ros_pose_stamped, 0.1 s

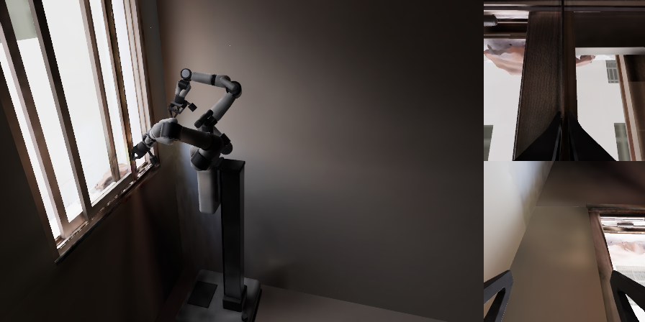R 280 -252 342, 31 -5 -95, 1 100 -5, 89. L 399 73 196, 71 2 -71, -2 100 2, 6. Camera -604 1511 1017, 23 -86 -45, -97 -26 0
right_pose: {position: {x: 0.2803, y: -0.2524, z: 0.3423}, orientation: {x: 0.000, y: 0.987, z: -0.023, w: 0.156}}
right_gripper: {position: 0.0889}
left_pose: {position: {x: 0.3988, y: 0.0734, z: 0.1956}, orientation: {x: -0.004, y: 0.924, z: 0.011, w: 0.382}}
left_gripper: {position: 0.0061}

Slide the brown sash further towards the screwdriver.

left_pose: {position: {x: 0.3984, y: 0.0626, z: 0.1955}, orientation: {x: -0.002, y: 0.924, z: 0.005, w: 0.383}}
left_gripper: {position: 0.0000}
